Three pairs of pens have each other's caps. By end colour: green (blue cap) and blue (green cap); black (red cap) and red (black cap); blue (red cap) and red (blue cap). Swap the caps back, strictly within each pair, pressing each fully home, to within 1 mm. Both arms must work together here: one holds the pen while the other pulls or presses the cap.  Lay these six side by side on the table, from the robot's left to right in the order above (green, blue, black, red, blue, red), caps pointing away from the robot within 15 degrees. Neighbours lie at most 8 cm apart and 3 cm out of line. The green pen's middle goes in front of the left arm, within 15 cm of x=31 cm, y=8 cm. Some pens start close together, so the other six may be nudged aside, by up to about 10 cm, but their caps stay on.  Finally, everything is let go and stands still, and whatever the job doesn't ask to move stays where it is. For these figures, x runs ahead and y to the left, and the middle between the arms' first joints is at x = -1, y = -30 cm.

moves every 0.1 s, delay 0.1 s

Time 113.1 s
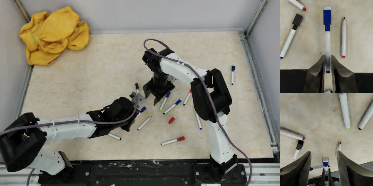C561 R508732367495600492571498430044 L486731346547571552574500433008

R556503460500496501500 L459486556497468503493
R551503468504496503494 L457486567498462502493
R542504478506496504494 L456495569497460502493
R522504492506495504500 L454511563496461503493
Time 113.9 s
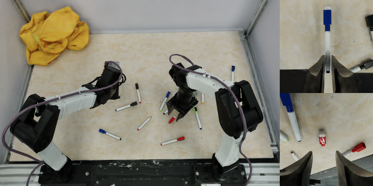C561 R530735350496599490571496430039 L463731381505574568600500492008

R499499502502496501500 L495512515502491500493
R500498501501497501500 L501511513503495499493
L501513512504496499493
L499517508502497500493
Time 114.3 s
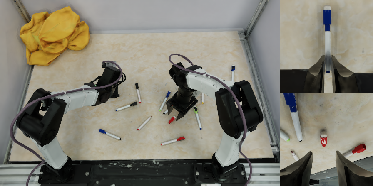C561 R530735350495599491573497432039 L461734383500574568600501499008

L496521503500497501493
L493523497497498503493
L491522494496498504493
L491517494496498504493
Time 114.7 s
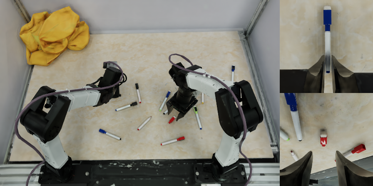C561 R530735350495599491574497433039 L462737385501572570600499500008

L491514495497498503493
L492513496497498503493
L492513496497498503493
L492512496497498503493
L492512496497498503493
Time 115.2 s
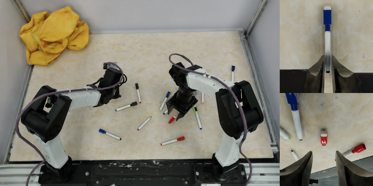C561 R530735350495599491574498433039 L462738385501572569600499500008

L492511496497498503493
L494508497498498502493
L496503498
L498501499
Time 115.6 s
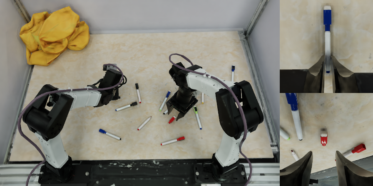C561 R530735350495599491574498433039 L461741384498574568600501501008

hold
hold
hold
L500500499500500500519
L500501499500500500519
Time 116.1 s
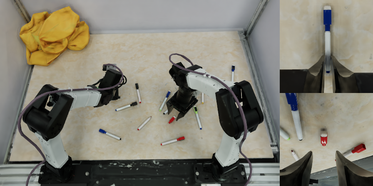C561 R530735350495599491574498432039 L460741384498574568600501502008

L500500499500500500517
hold
hold
hold
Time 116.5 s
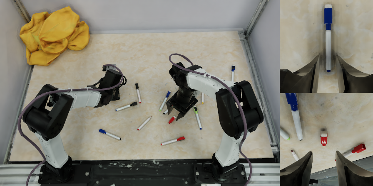C561 R530735350495599491574498432039 L460742384498574567600502502026

hold
R498507499 L501490500
R497513498501502500500 L501481500
R497520496 L501471501
R498528493 L501462502
R499528493 L515457493502507499506
R499526495 L527456483503514498506
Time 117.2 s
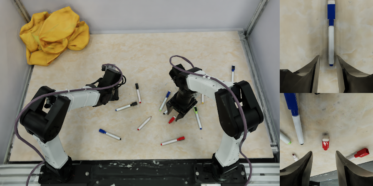C561 R530738351493600494573500431039 L459738382496576565600503502026

R499521495497501498500 L543463463502523498511
R500519492496500498500 L556469447501532499507
R501516490496500498500 L562483434499538500511
R501515490496500498500 L560495428498540501506
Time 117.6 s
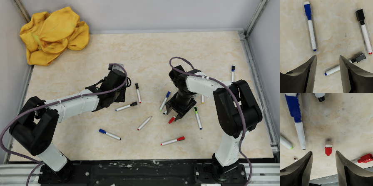C561 R529740352492600496572502431039 L471727373511572568599501483038

R502515489495500497500 L558505429498539501510
R502514489495500497500 L558510431498539501507
R502512490496500498500 L551511445500533499508
R501508492497500498500 L546511458501528496500
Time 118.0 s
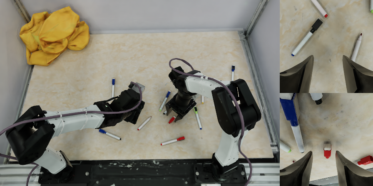C561 R529742351493600493572500430039 L487730351532575558586503449049

R499503496 L532512477502519495500
L523513489502512495500
L518512496502508495500
L518510498502506494500
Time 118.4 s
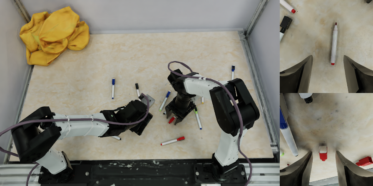C561 R529744349494599491572498431039 L493735344541575552577502437052

L515513497501506495500
L512515495501506497500
L509513494500506498500
L508509494500506499500
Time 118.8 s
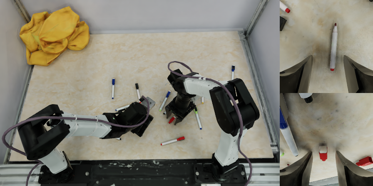C561 R529744349494599491572498430039 L494740344541574553577502436052

L509503494500506499500
L509500495500506498500
L509499494500506498500
L509499494500506498500
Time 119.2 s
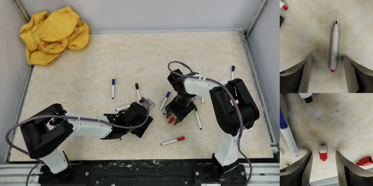C561 R529744349494599491572498430039 L494742344541575552577502436052

L509499494500506498500
L509500494500506498500
L508500495500505498500
L505500497500503499500
L503500498
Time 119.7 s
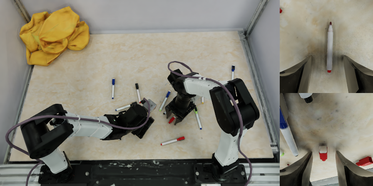C561 R529744349494599491572498430039 L495741343544574551574501433052

hold
hold
hold
hold
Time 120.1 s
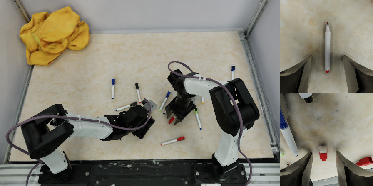C561 R529744349494599492572498430039 L496742342545574550573501432052

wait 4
R500500500500500500462 L500500501500500500460
R500500500500500500462 L500500501500500500460
R501500500500500500475 L500500501500500500460
R500500500500500500489 L500499501500500500486
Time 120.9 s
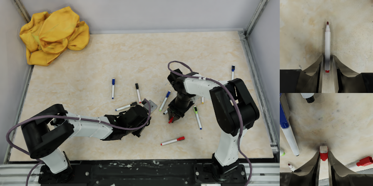C561 R529743349494599492572498430012 L496742342545574550573501432011

R501500500500500500489 L500499501500500500493
R501500500500500500489 L500499501500500500493
L500499501500500500493
R500491500 L500490501
R500482500 L500481501
R500472501 L500471501
R501466499 L501462501
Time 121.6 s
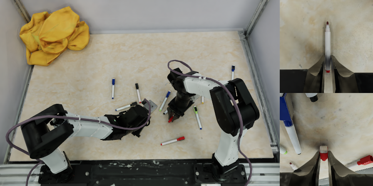C561 R529743350494600492572499430012 L496742342545574550573501432008

R494468503 L497467509
R487472509 L489479515502500498493
R475479518 L482492518501500499493
R467487522498501499490 L477498520501500499493
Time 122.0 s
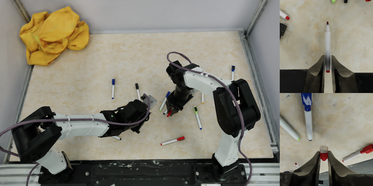C561 R526733355493600495572501430012 L495733345546573551574501432008

R464500523496502498490 L484499511
R465507523496503498490 L492497503501502498493
R470510519496504498490 L500494500502503497493
R475511515497503498490 L501494499502502497493
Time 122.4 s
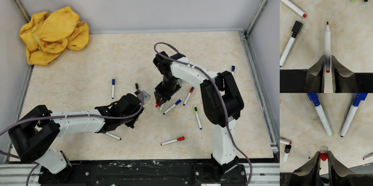C561 R515733364493600495572502431012 L489734349543574551575502434008

R483507504497503499490 L500494499502501497493
R490503494497502499490 L500494499
R494500488497501499490 L500495500
R493498487 L501496501
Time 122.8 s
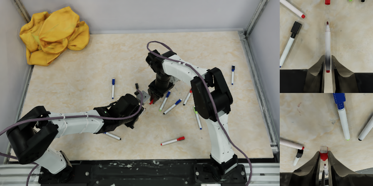C561 R508736369493600494570501429012 L490733349546573551574501433008

R495498488
R497498490
R500498492 L499502499
R501498493
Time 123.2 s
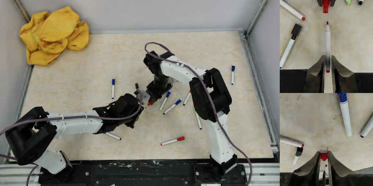C561 R506736368493600494570500429012 L490733349547572552574500432008

R501498493
R501498493
R501498493
R500499494
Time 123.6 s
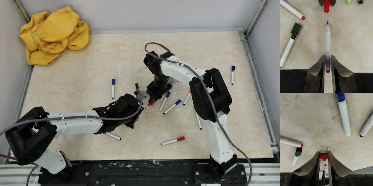C561 R507736367494600493570499429012 L490733349547572551574500432008

R500499496
R501499497
R501499498
R501499498
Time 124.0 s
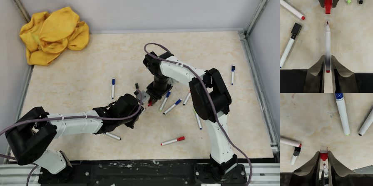C561 R506736367494600492570498429012 L490733349547572551574500432008

R501498500
R500498500
R500497501
R500497501
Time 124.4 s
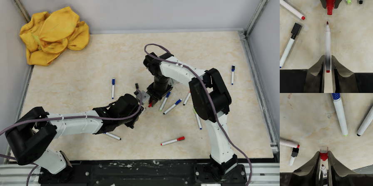C561 R507736366495599491570497429012 L490733349547572551574500432008

R499497502
R499497502
R499498502
R499498502
R499499501
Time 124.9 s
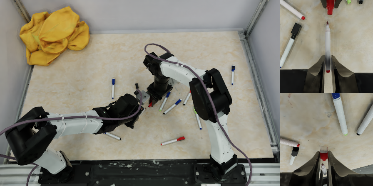C561 R507736366495600492570498429012 L490733349547572551574500432008

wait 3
R498499501
R496498500
R494497499501499500490
R493496498
R494496499
R496496501
R498496502
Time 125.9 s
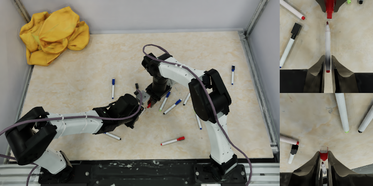C561 R506736365495600492571498430012 L490733349547572551574500432008

R498496503
R498496503
R498497503
R498497502
R499498501
hold
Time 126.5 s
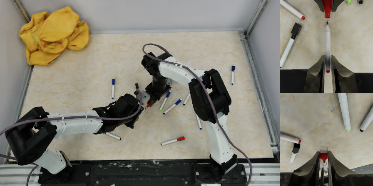C561 R505735365494600492571499429012 L490733349547572551574500432008

hold
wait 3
R498500499500499500490
R497500497500498500490
R494500495
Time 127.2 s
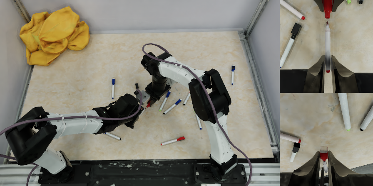C561 R505735365494600492571499429012 L490733349547572551574500432008

R494501494500497500490
R494501494500497500490
R495501495
R497501497
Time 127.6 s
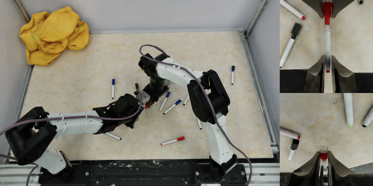C561 R503735363494600492573499431012 L490733349547572552574501432008

R498501498
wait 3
R497501496
R493501492
R491501488498498501490 L504495504501500498493
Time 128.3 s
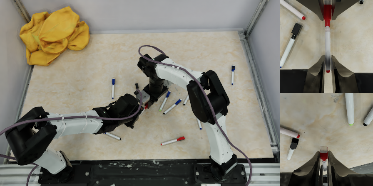C561 R502735363495600493573499432012 L490733349547572552574501433008

R489500486497498502490 L508490507503500496493
R487499483494497505490 L513485511505500494493
R485498479492497506490 L517480514507500491493
R482498475490496508490 L521475517509500488493
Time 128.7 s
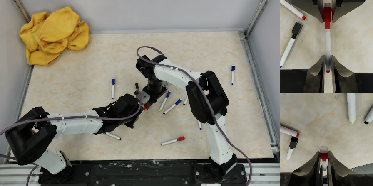C561 R501735362496600493574498432012 L490733349546572552574501433008

R479497471488496510490 L525470521512500486493
R481498474489496509490 L524471520511500486493
R482498474489496509490 L524471520511500486493
R484498478492497506490 L521475517508500490493
R487499481494498504490 L518478514505500493493
R487499481494498504490 L518478514505500493493
R487499481494497504490 L519478515505500492493
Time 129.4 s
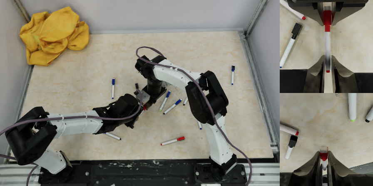C561 R501735361496600493574498433012 L490733349546572552574501433008

R487498481494497505490 L519478515506500492493
R487498481494497505490 L519478515506500492493
R487498481494497505490 L519478515506500492493
R487498481494497505490 L519477515506500492493
R488498481494498505490 L519477515506500492493
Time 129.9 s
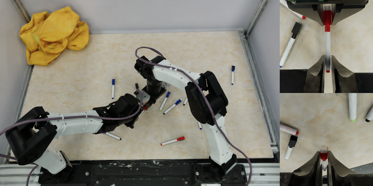C561 R500735361497600494574498433012 L490733349546572551574501433008

R488498482493498505490 L519477515506500491493
R488498482493498505490 L520477515506500491493
R488498482493498505490 L520477516506500491493
R492499487494499505490 L515483511505500493493
R496499493496500504490 L510489506503501495493
R500500498497501503490 L505495502501501498493
R504500503499501501490 L501500498499501500493
R504500503 L501500498
R504500503 L501500498
R504500503499501501523
R503500503499501501523
R504500503499501501521
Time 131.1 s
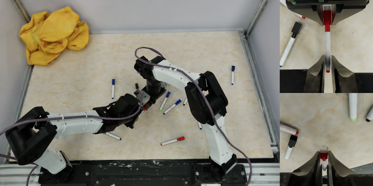C561 R500735361496600493574498433023 L490733349546573551574501433008

R505501504
R506501505
R505501504
R505501504
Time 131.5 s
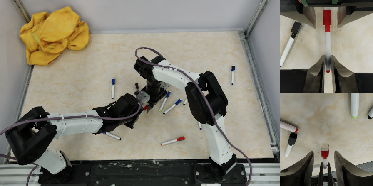C561 R499734360495600492574499433034 L490733348546573551574501432008

R509496508501501499510 L496499495
R513491512500500500510 L492499491
R517483517500500500507 L486499485
R518476521 L480499481
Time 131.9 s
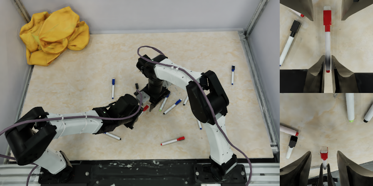C561 R502734363495600492573498431044 L489733348546573550573501432008

R524484522501493500500 L480491498500493500493
R530497521499487499500 L483485518500485500493
R542511524498480498500 L480483544500474501493
R550519531498475498500 L477479563501465501493
